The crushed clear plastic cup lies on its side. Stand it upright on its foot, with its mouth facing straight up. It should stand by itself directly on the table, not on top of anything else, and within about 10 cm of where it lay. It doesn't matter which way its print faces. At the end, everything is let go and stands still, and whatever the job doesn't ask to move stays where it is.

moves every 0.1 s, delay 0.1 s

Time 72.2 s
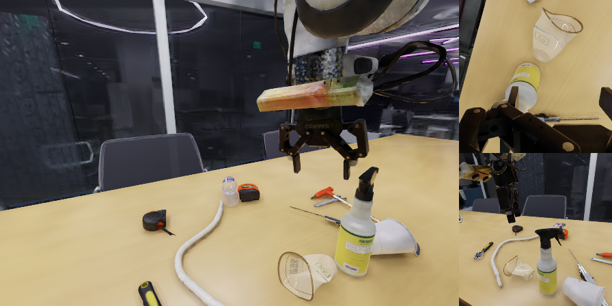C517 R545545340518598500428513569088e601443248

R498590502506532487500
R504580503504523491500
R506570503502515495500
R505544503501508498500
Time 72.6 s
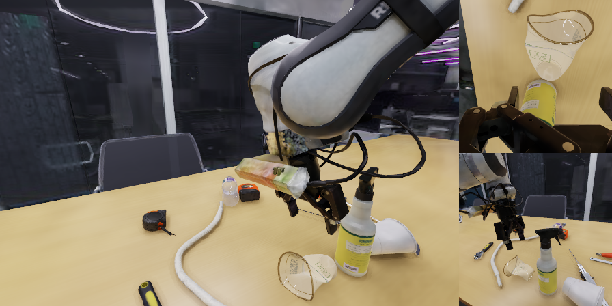C517 R545570339530595498452517586088e594445264

R503522503502504499500
R501505504502502499500
R501497504503501499500
R501496504
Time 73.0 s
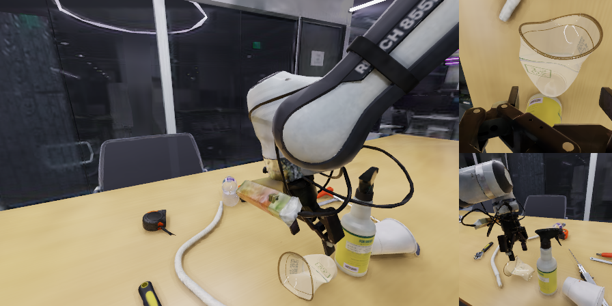C517 R546580339531595496457518588088e592446272

R501496503
R501496502
R501497502
R501498501
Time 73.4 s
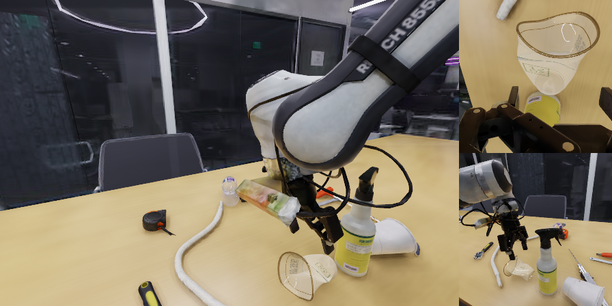C517 R545579340532595497457517589088e592446272

hold
hold
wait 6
R508514499
R514526498
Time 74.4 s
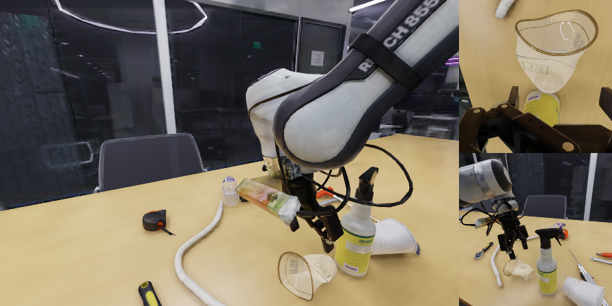C517 R546579340532595498457516589088e592446272

R513526499
R512531499
R508531501
R507530502
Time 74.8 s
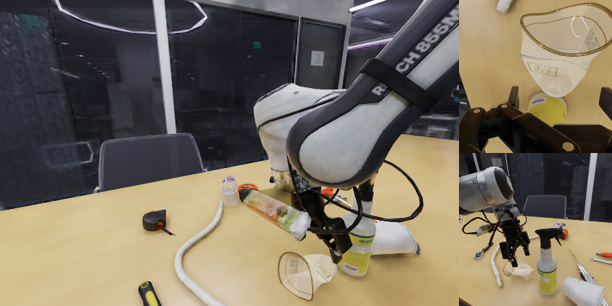C517 R550585339533594498457516589088e593447274

R506528502
R504524502
R502519503
R501516503
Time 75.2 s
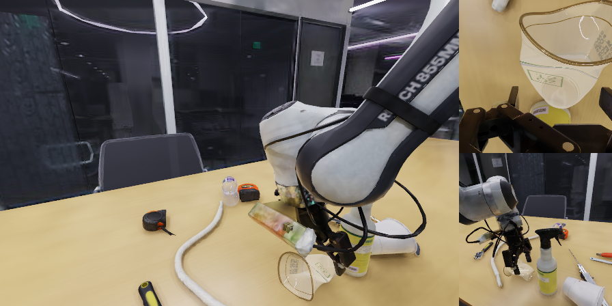C517 R553592339533594498457517589088e592448278

R501515503
R502515503
R502515502
R502515502
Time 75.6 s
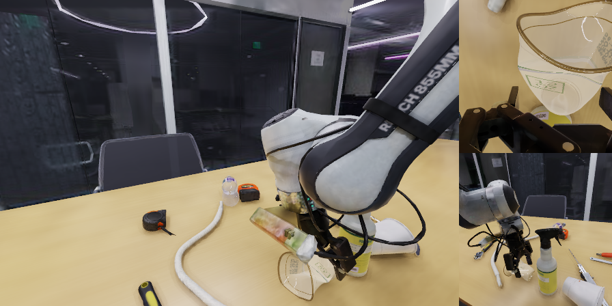C517 R553595339533594498457517589088e592449280

R501513502
R500510502
R500507503
R499506503
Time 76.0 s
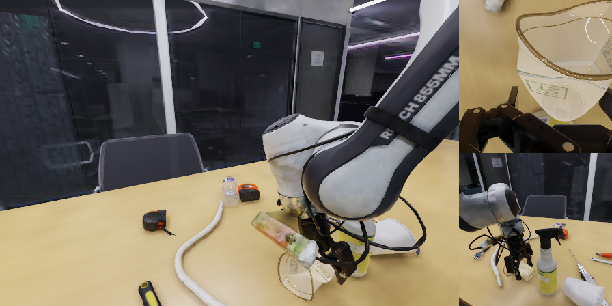C517 R554597339533594498457517589088e592450282

R499505503
R499505502
R499504501
R498502500
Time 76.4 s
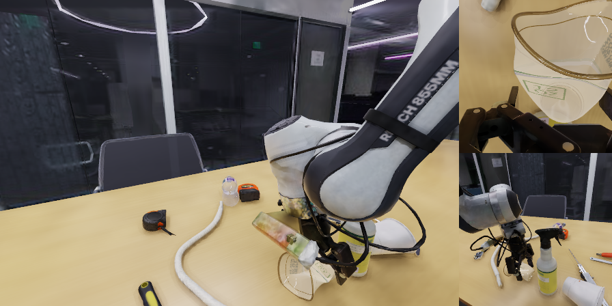C517 R554598339532595498457516589088e592450282

R498500500
R498499501
R498498501
R499498501
